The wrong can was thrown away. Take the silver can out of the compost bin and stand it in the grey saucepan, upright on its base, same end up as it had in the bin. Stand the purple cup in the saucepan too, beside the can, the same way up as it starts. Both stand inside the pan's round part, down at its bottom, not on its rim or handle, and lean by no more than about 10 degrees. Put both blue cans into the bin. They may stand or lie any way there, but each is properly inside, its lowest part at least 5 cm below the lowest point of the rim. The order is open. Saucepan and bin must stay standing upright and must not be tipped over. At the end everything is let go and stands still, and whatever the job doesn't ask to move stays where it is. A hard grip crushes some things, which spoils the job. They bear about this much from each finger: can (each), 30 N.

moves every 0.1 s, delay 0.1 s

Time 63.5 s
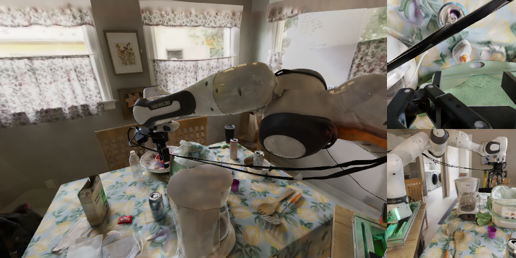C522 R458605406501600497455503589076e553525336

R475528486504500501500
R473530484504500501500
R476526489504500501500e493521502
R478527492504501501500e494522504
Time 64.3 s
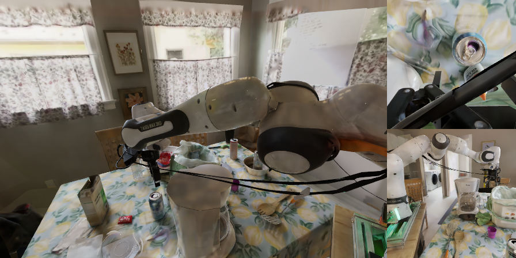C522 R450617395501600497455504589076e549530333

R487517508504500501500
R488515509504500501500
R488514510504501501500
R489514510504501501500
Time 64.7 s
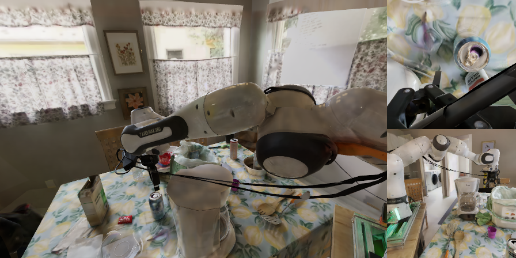C522 R449621394502600497455504589076e549532333

R489515510504501501500
R489514510503500502500
R489511510503500502500
R489508510503500502500
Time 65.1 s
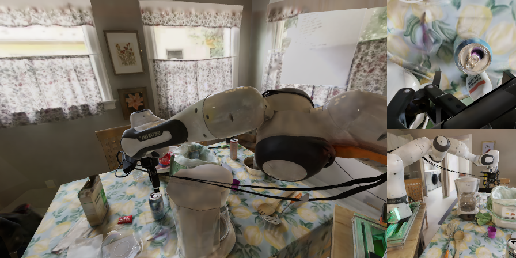C522 R449623394502600497455503589076e548533333

R490506510503500502500
R490505510503500502500
R490505510503500502500
R491505509503500501500
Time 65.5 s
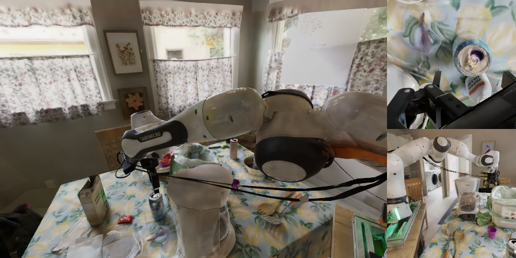C522 R448624394501600497455503589076e548535334

R492502507503500501500
R493499504
R494496501
R497496499
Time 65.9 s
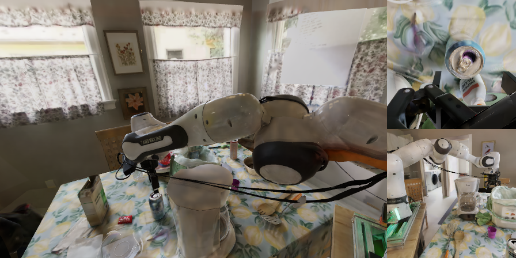C522 R447626397500600500455500590076e548537335

R499497499
R502499499
R503500499
R503500499
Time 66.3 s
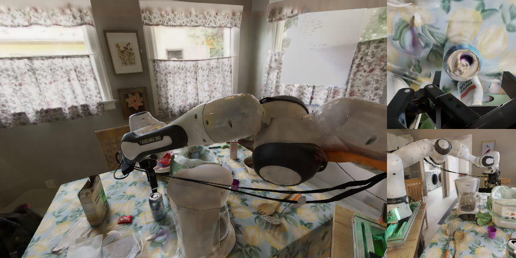C522 R446625397500600500455499589076e548538335

R503500499
R503500499
R503500498
R503500498
R503500498
R503500498
R503500498
R502500498
R502499499
R501499499
R501498499
R501498499
R499506499500500500512
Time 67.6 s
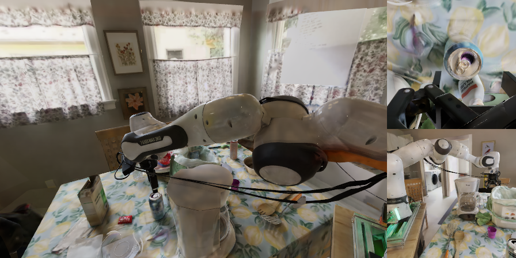C522 R446625397500600500455500590076e548538335

R498515500500500500512
R498526499500500500509
R497534499
R496532501
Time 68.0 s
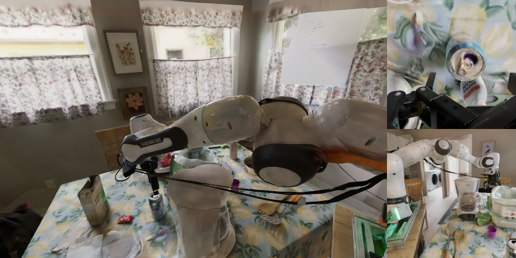C522 R448629395502600499455502589088e548539335

R494530503
R492525504501500503500
R491522505501500503500
R490519505501500504500
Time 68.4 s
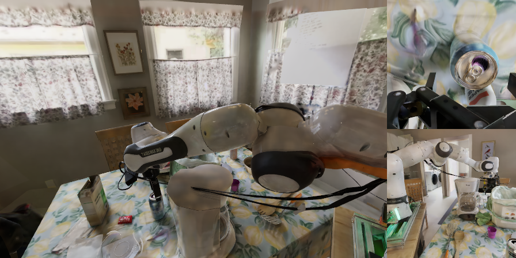C522 R449637395504600499455502589088e547542335

R489516505501500504500
R489515505501500504500
R490514505501500504500
R490514505501500504500
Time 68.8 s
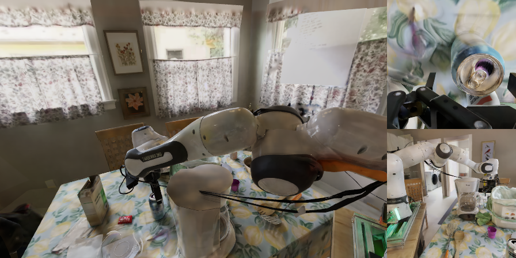C522 R449640395504600500455502589088e547544335

R491515504500500504500
R491512504500500504500
R490510504500501504500
R490507505500501505500
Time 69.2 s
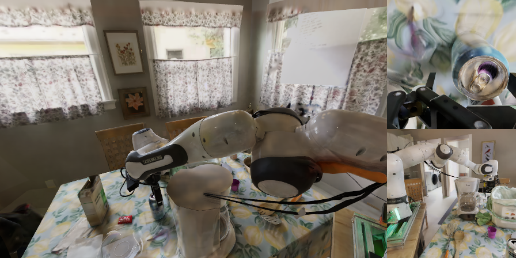C522 R449642395504600500455502589088e547545335

R489506505500501505500
R490506505500501505500
R490506504500501504500
R492505503500500503500
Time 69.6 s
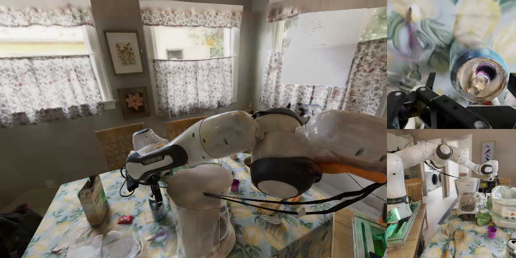C522 R448643395502600500455501589088e547545335

R494504502
R494502501
R495500501
R497499501
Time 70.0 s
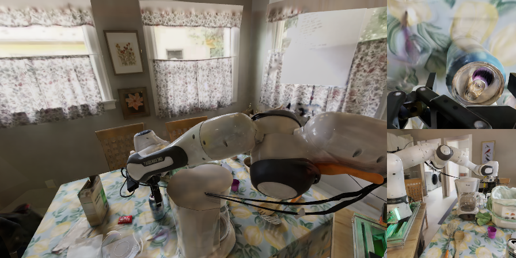C522 R447644396501600500456500590088e547547336

hold
hold
hold
R502500499
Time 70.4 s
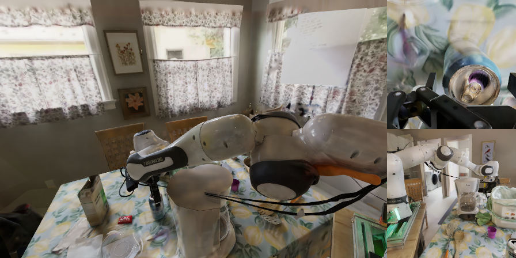C522 R446644396500600501455499589088e547548336

R502500498
R502500499
R502499499
R502499499
R502499499
R502499499
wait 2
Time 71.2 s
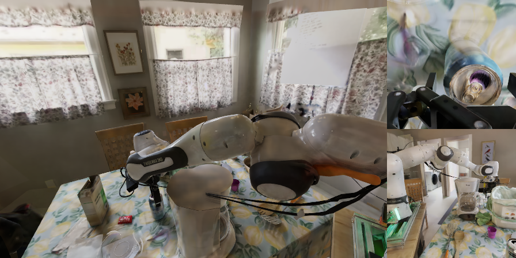C522 R447644396500600500455500589088e547548336

hold
R501499500500500500478
R501499500500500500478
R501499500500500500481
R501499500500500500491
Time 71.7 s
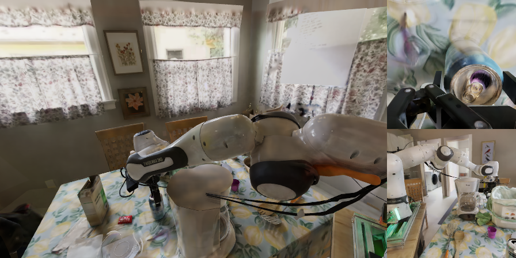C522 R447644396500600500455500589071e547548336

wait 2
R501489500
R501480500
R501462499
R503448499
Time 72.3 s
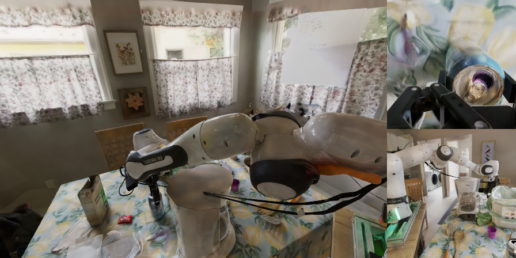C522 R446640396500600500455500589067e547545336

R505438499500499499500
R508434499500498499500
R511436499500496498500
R514440500501495498500
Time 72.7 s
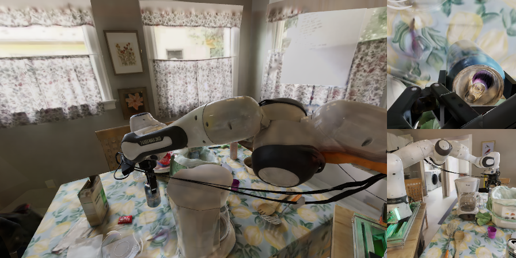C522 R445621396498600498453500588067e548537336

R514461501501496497500
R512481500502498497500
R511497500502499497500
R509505501502500496500
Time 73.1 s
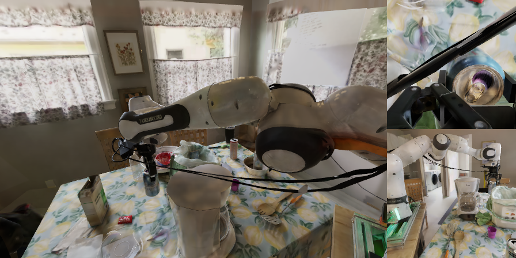C522 R446609396497600497450501587067e550531335

R508506501503500497500
R506504502503500497500
R504502501503500498500
R502500501
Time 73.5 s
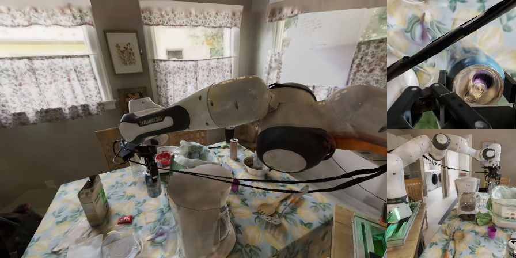C522 R448611396500600498450502586067e550530335

R500498502
R499498502
R499498502
R499499501
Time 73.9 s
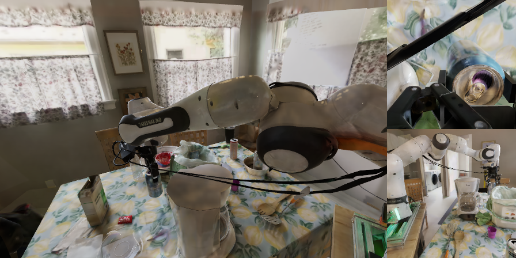C522 R448611396501600500449501586067e550530334

hold
hold
hold
hold
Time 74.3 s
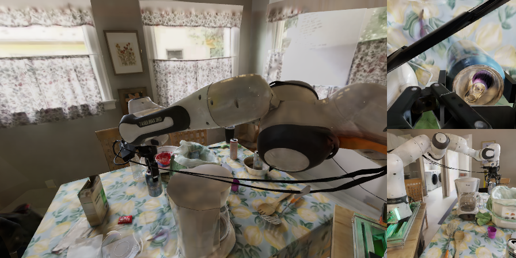C522 R448611396500600500450500587067e550529334

hold
hold
hold
R502486503500498500500
R505471504499496500500
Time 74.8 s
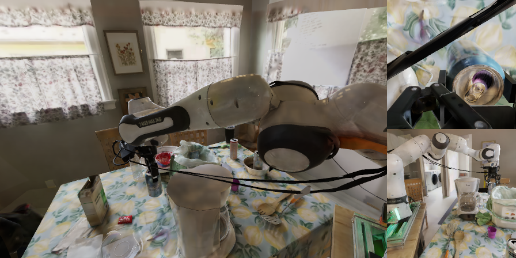C522 R448610396500600500450500587067e550528334

R512450509499492500500
R520435512498487500500
R530428518497483499500
R537428523497480499500
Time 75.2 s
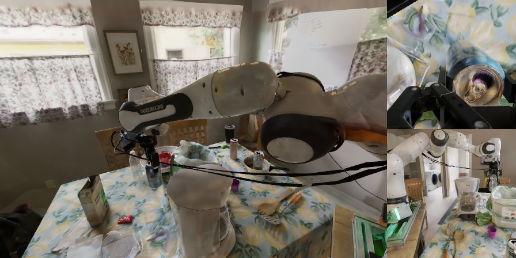C522 R451595400499600502444498583067e553522334

R544437527497479499500
R547446529497478499500
R547461526497479499500
R545472523497480498500
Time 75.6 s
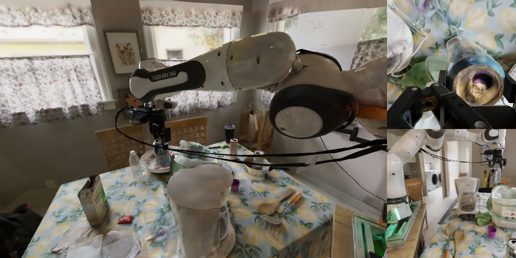C522 R463576411498600502429497571067e559513337

R543479520497481498500
R532487512497485498500
R533491513497486498500
R536494515498485498500
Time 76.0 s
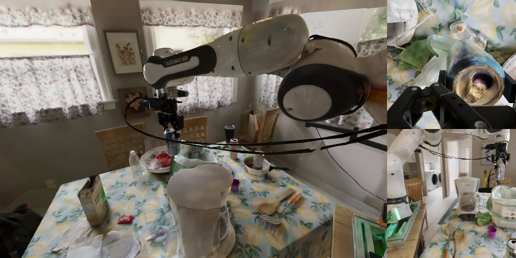C522 R472571417499600501421498561067e564508338

R541495519498484498500
R535496516498486499500
R535501518498487500500
R535505520498486500500
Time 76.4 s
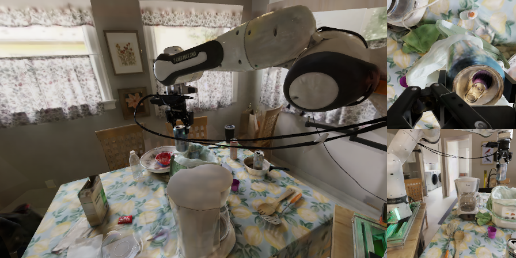C522 R482569423501600500414501552067e568504339

R538510523499485500500
R529508518499488500500
R526511517499489501500
R522511514500490501500
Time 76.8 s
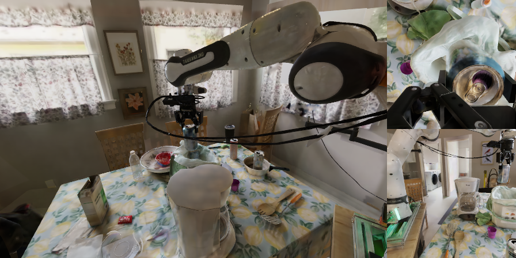C522 R493573430502600499409502542067e571501340

R520512514500490501500
R519511513500491501500
R515508511500492501500
R512506510500493501500
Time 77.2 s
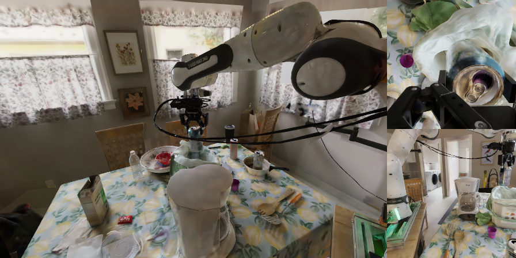C522 R498577433502600499407502535067e573500341

R510505509500494501500
R508504509500495501500
R507504509500495501500
R507504509500495501500
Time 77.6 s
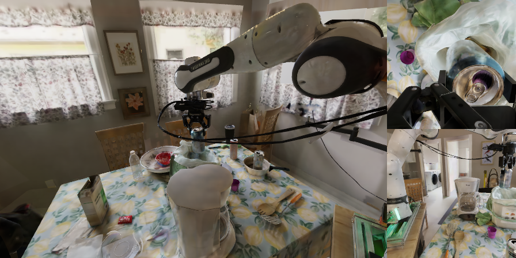C522 R500579434502600499406502533066e573499341

R506504509500495501500
R505503509500496501500
R503501508500496501500e506499506
R502499507501497501500e505499506
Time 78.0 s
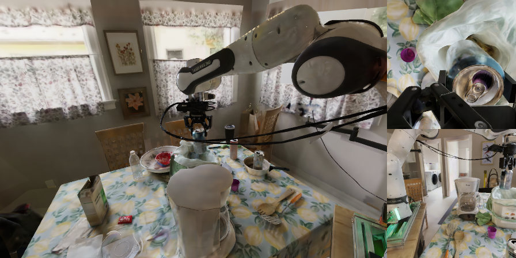C522 R502581435503600499405503531066e574499342

R500498506500497502500
R500497504500497502500
R500497503
R500497503
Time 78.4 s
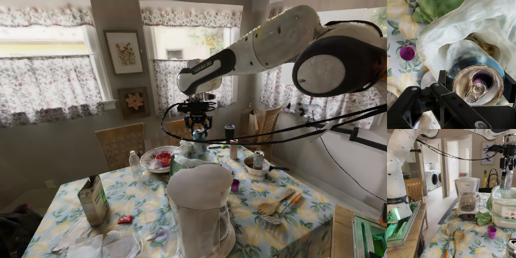C522 R502581436502600499405502530066e574499342

R500498503
R500499503
R500500502
hold
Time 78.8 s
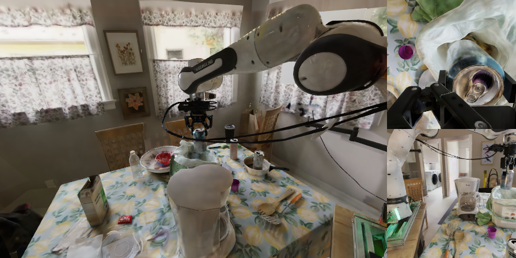C522 R502580437501600499404501528066e575499343

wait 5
R503507505500499500500
R506515510500497500500
R509527514500496500500
R511538517500495500500
